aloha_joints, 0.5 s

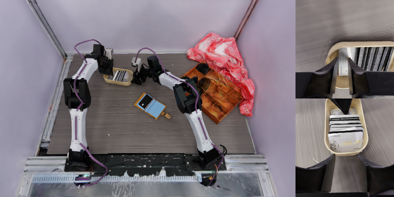R joints 27 144 109 2 -43 -23, 509 72 43, 24 89 -40, 96 -26 -1, 50. L joints -6 142 122 -41 9 3, 560 227 28, 46 -21 -86, -21 -97 12, 23. Camera -158 -29 966, 49 1 -87, -1 -100 -2
[-0.098, 2.472, 2.134, -0.723, 0.158, 0.050, 0.25, 0.468, 2.506, 1.905, 0.029, -0.751, -0.403, 0.56]

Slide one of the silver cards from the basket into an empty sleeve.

[-0.084, 2.487, 2.128, -0.724, 0.270, 0.007, 0.27, 0.466, 2.510, 1.911, 0.033, -0.746, -0.399, 0.56]
